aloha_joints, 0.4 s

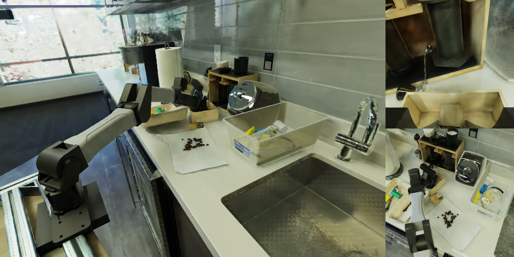R joints 33 176 157 -10 43 30, 643 297 23, 91 -22 -36, -29 -95 -14, 37. Camera 73 -462 418, 47 76 -45, 83 -56 -6
[0.573, 3.073, 2.738, -0.181, 0.743, 0.521, 0.50]

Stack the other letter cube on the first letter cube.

[0.575, 3.067, 2.743, -0.181, 0.748, 0.516, 0.00]
